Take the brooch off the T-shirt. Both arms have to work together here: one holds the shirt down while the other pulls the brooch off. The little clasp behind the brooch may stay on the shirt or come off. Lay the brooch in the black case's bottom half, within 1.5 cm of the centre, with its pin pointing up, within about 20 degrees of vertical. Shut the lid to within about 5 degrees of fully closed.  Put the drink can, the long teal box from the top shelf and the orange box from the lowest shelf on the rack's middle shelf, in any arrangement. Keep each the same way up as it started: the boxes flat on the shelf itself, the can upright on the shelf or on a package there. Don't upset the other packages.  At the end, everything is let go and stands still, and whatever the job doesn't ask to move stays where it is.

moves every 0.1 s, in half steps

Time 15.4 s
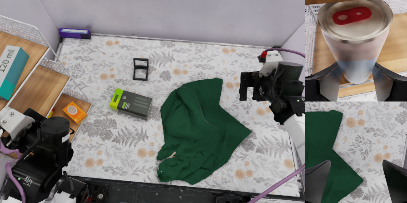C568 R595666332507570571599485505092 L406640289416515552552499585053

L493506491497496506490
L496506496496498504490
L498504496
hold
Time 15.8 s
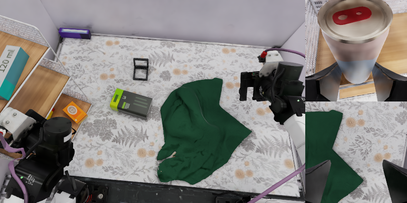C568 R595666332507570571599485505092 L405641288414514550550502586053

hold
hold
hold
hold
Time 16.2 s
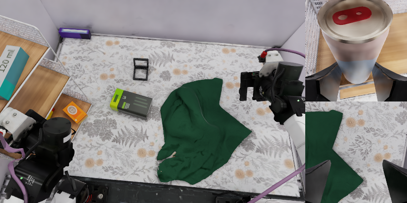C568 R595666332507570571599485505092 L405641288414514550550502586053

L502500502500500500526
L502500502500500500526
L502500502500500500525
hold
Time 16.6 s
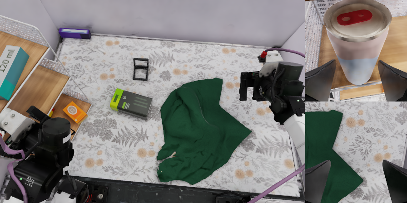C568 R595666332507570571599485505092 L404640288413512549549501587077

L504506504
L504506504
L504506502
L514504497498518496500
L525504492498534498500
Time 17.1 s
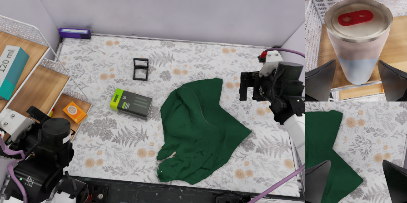C568 R595666332507570571599485505092 L405640288415513550551500586077

L535502487498548498500
L539506485496554500500
L541506490492556503500
L546512498487556507500
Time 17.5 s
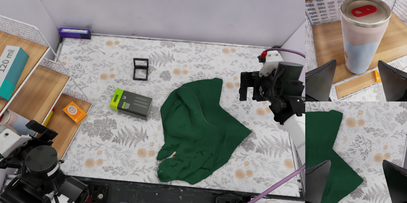C568 R595666332507570571599485505092 L409638284427511568567493574077

L548516498487558509500
L548518496487558509500
L552522499487558511500
L554524503487556511500
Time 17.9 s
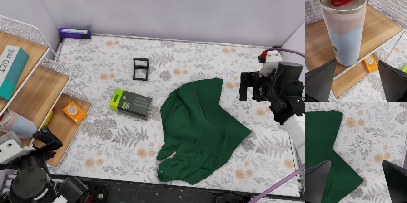C568 R595666332507570571599485505092 L416638283451511587587494549077

L561526509489556511500
L563528510491556511500
L560550519493544511500
L563568529495536510500
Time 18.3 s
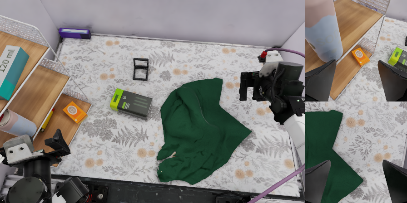C568 R595666332507570571599485505092 L423643284472513595596498529077

L557562531497526506500
L545562534500512504500
L535558535506500499500
L528572540508490499500
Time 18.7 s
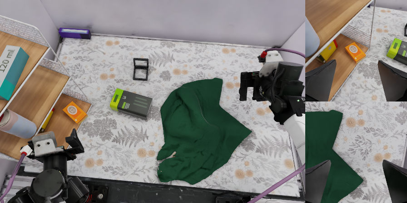C568 R595666332507570571599485505092 L429656289476515596597503524077

L522574540508484497500
L519570538512480495500
L517566539511478493500
L514570541511474493500
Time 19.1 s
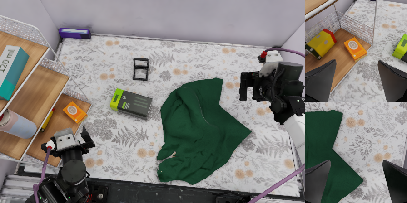C568 R595666332507570571599485505092 L432670294467514593594507533077

L512570541511472491500
L508568541513470489500
L502566542515468487500
L496564543517466482500
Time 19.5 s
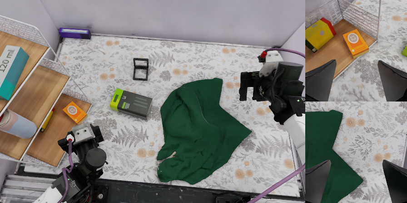C568 R595666332507570571599485505092 L433683299456516588590512543077

L494556541520466480500
L497532534522474478500
L499518530526476478500
L498510526526478478500
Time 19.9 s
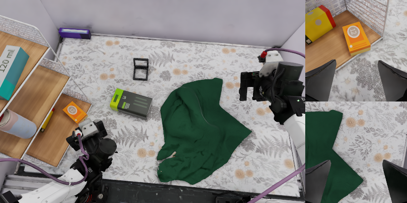C568 R595666332507570571599485505092 L432694304444516581583511555077

L494516523521478484500
L494516521515482489500
L498504522517484486500
L502496522517486486500
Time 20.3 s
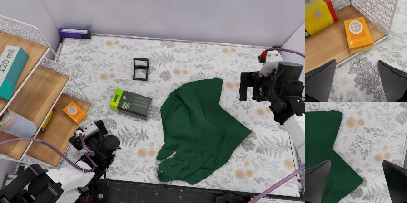C568 R595666332507570571599485505092 L431700305438516577579509561077

L502496522515486489500
L500500518513488493500
L495504514510488495500
L495504514510488495500
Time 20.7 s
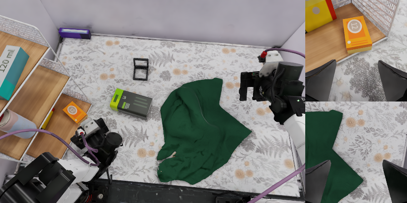C568 R595666332507570571599485505092 L431702306436516575576507564077

L497496514509490493500
L499490512510492495500
L499490508508494495500
L496490504506496497500
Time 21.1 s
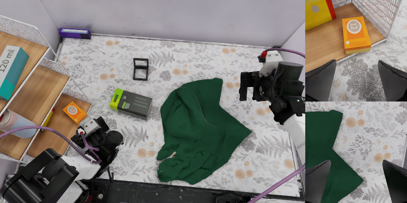C568 R595666332507570571599485505092 L431702307435516574575503566077

L496492504506496499500
L496492504504496500500
L498492504
L498494502
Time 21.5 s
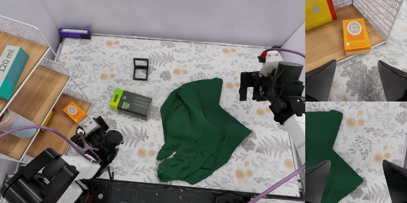C568 R595666332507570571599485505092 L431701308434515573574501567077

L500496502
hold
hold
hold
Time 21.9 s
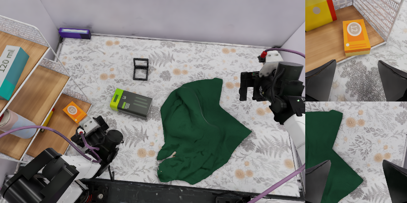C568 R595666332507570571599485505092 L431701308433514573574502567077

hold
hold
hold
hold
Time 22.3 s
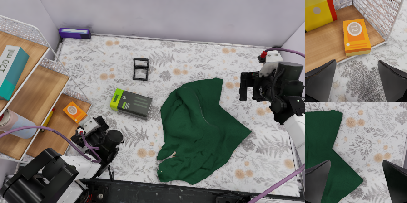C568 R595666332507570571599485505092 L431701308433514573574502567077

L488514519502490500500
L475526532500480500500
L475532536500478500500
L475522536502486498500
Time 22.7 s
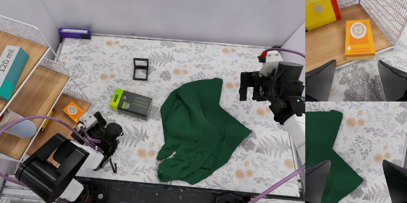C568 R595666332507570571599485505092 L427704311427515566568505573077

L481510532506494497500
L476508526506498497500
L490508521
L496504522502508496500
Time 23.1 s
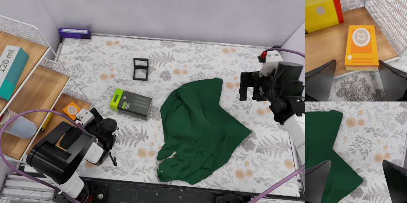C568 R595666332507570571599485505092 L422706314422513562562503578077

L498504520502508496500
L494508519500508498500
L493512517498508498500
L496510518498510498500
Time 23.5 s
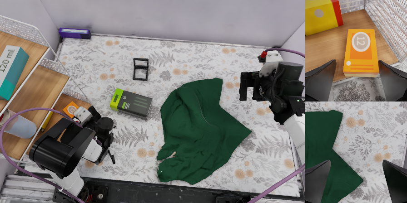C568 R595666332507570571599485505092 L420706317422513561562502578077

L498506520498510498500
L502508518500510498500
L505508514498510498500
L509508511498510498500
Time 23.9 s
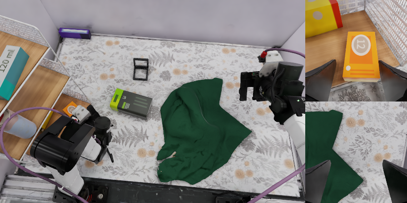C568 R595666332507570571599485505092 L419706318422513562562502578077

L509506509500510498500
L509504509500508498500
L509506507500508498500
L507506505498506498500
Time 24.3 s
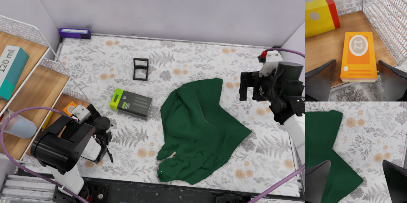C568 R595666332507570571599485505092 L419706319424514563564502577077

L504506504
L502504500
hold
hold
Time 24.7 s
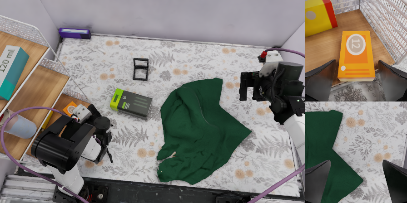C568 R595666332507570571599485505092 L420706319425514565566501576077

hold
hold
hold
hold
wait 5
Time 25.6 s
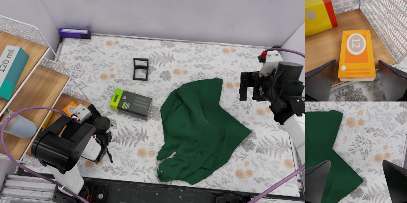C568 R595666332507570571599485505092 L420707319425515565566502575077

hold
hold
L500500500502500500460
L500500500502500500460
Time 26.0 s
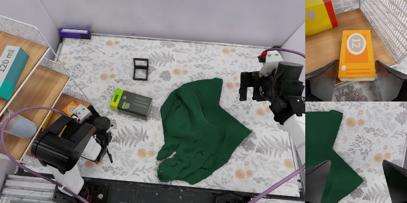C568 R595666332507570571599485505092 L420707319425515565566502575061

L500500500502500500460
L500500500502500500460
L500500500500500500460
L500500498500500500460
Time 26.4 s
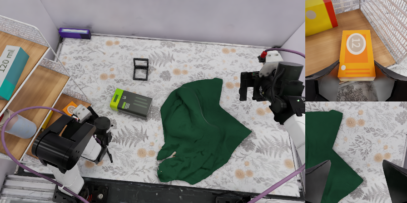C568 R595666332507570571599485505092 L420707319425514565565502576055

L506482497500502500490
L510466495500504500490
L535454483500516500490
L556444473502524500490
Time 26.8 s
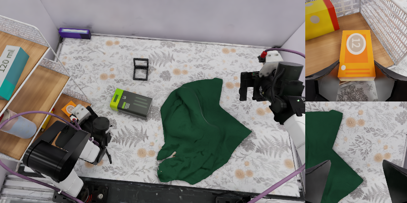C568 R595666332507570571599485505092 L421702318427514567567501574055

L569454468498530500490
L575448457496536502490
L572438447496540504490
L565422438497546506490
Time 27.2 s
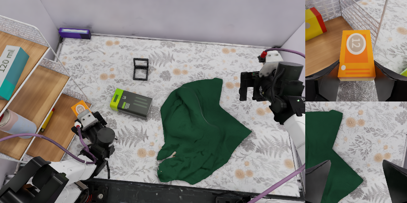C568 R595666332507570571599485505092 L435691313444512582582496557055

L554412435497548508490
L544414434493548515490
L542426432488550523490
L533420443483544530490
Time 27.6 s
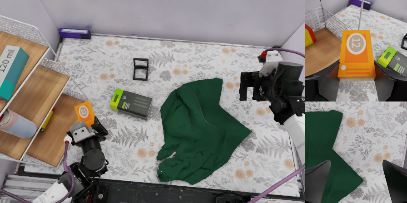C568 R595666332507570571599485505092 L442673303465506593593487535055

L524396456485534529490
L498376474484516525490
L478370484486502521490
L461370491487492517490
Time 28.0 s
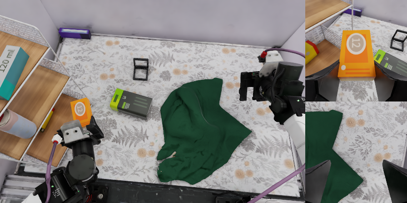C568 R595666332507570571599485505092 L443653300472506596596493528055

L455370496489486515490
L468414497491492513490
L484454495491498511490
L495492494493504509490
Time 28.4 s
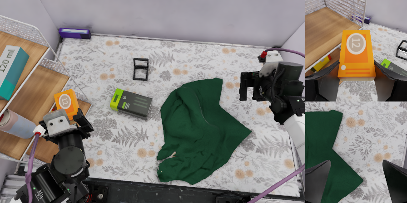C568 R595666332507570571599485505092 L438640300465508593594498535055

L499498494495504507490
L502490496
L502488498
L502488498
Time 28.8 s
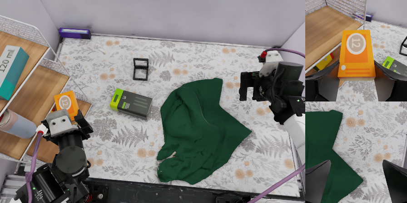C568 R595666332507570571599485505092 L438641299465509593594501535055

L502486498
L502490500
L500494500
hold
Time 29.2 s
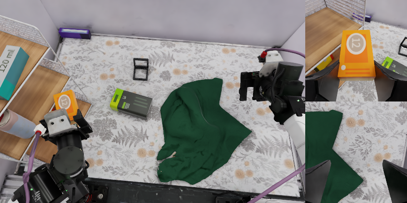C568 R595666332507570571599485505092 L438640299466509594594501534055

hold
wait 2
L483500508500486498490
L467502517500470498490
L454504526500458498490
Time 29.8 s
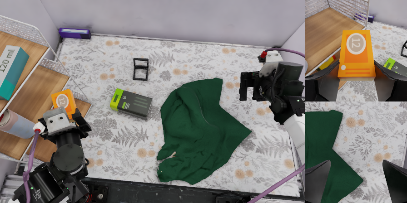C568 R595666332507570571599485505092 L436640300461509591592502539055

L448508531502450498490
L446506529506448495490
L442500525509446493490
L435494520513444493490
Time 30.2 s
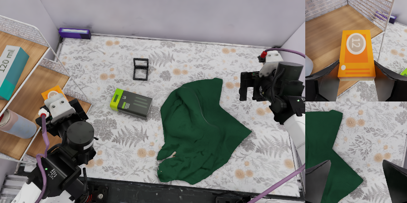C568 R595666332507570571599485505092 L429643305440511579580507559055

L435494516513446493490
L447496509513458493490
L454496504514464495490
L458496500514470495490
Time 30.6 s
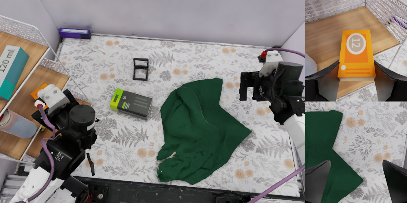C568 R595666332507570571599485505092 L422644308427511567568506573055

L460498500512472497490
L466498501510474497490
L470498501510478499490
L474498500508480499490
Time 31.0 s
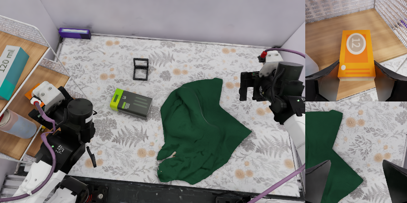C568 R595666332507570571599485505092 L418644309421511561561504579055

L478504496508482499490
L483510493506486499490
L488510495506488499490
L489508493506490499490
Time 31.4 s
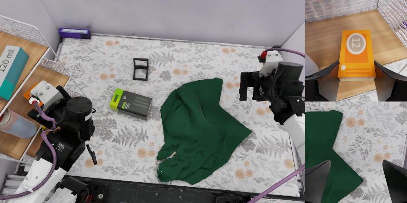C568 R595666332507570571599485505092 L417645309420511559559503580055

L489508493504490502490
L487508493504490502490
L487508493504490502490
L489510493502490502490
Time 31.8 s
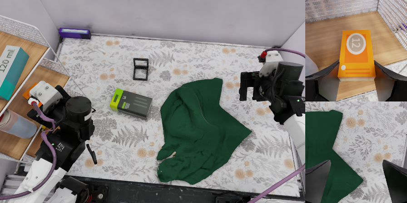C568 R595666332507570571599485505092 L416644309419510558558501581055

L489512491500492502490
L493514493498494502490
L495512494
L498506498
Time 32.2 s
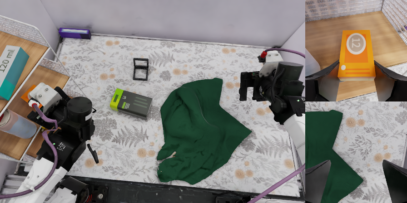C568 R595666332507570571599485505092 L415645308417509556556501583055

hold
hold
hold
hold
L500502500498500500517
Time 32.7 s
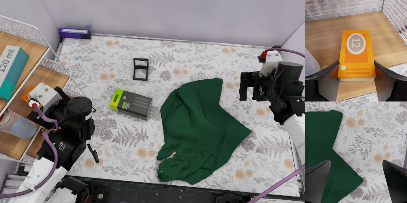C568 R595666332507570571599485505092 L415645308417509555556501583055

L500502500498500500517
L500502500500500500516
hold
hold
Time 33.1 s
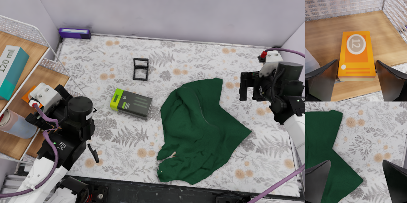C568 R595666332507570571599485505092 L415646308417509555555501583070

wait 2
L517498488500512500500
L536496475500524500500
L553490467500536500500
L561486464498544502500
L560484475496548504500
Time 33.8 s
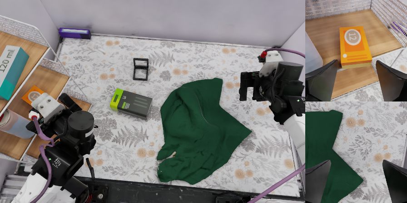C568 R595666332507570571599485505092 L422643304427508568568496573070

L559484487495550508500
L560474497495554510500
L565464506497558510500
L561434511497560506500
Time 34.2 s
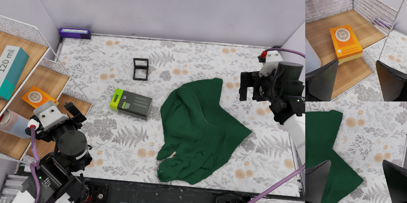C568 R595666332507570571599485505092 L428639301444506582582498557070

L557410513497562506500
L547376506498560502500
L538358495498560502500
L528362477497560506500
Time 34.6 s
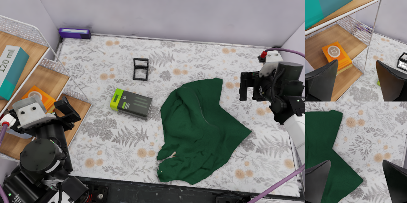C568 R595666332507570571599485505092 L431620301463505593593495537070

L529374465495562508500
L516398458493552513500
L502416456491542513500
L482454474491520513500
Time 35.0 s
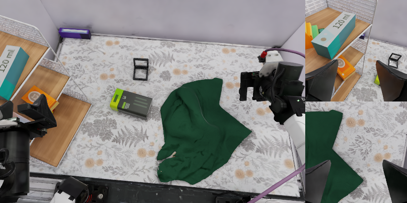C568 R595666332507570571599485505092 L427602294475503597597495525070

L477482492491508511500
L487502509491506507500
L505500516494512505500
L505492516498510504500
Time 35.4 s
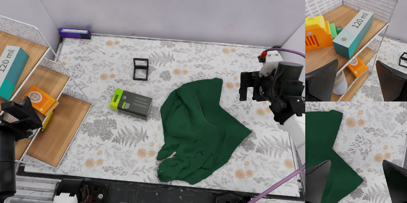C568 R595666332507570571599485505092 L420603293468508594595499532070

L505484512502510504500
L499480508504504504500
L493480509506502503500
L497478510506504503500
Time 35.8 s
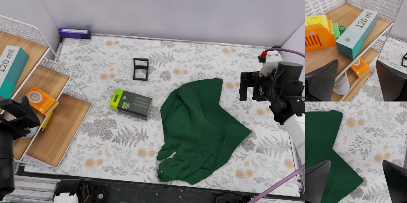C568 R595666332507570571599485505092 L418604293465509593594499535070

L497478510506504503500
L497476512507502505500
L499476514507504505500
L503474512508506505500
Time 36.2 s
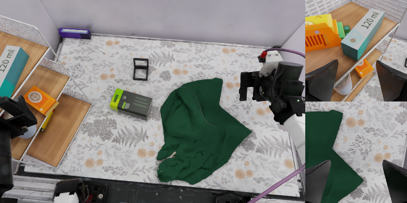C568 R595666332507570571599485505092 L415605293462510592592500539070

L505474510508506505500
L509472509510508505500
L513472511510510505500
L513472511510510505500
